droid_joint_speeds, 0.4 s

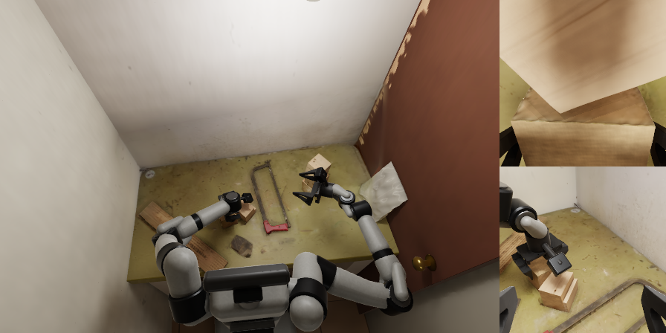R joints 41 76 50 -129 69 8 -55, 407 -230 314, 44 87 -21, 89 -46 -2, 89. L joints -37 21 -64 -93 -28 72 -66, 432 64 66, -1 6 -100, -97 -23 -1, 88. Camera -138 -10 1304, 55 -3 -84, -10 -99 -3

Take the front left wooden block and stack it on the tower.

[0.00, 0.00, 0.00, 0.00, 0.00, 0.00, 0.00, 0.00, 0.05, -0.05, 0.03, 0.09, -0.02, -0.03, 0.03, 0.32]
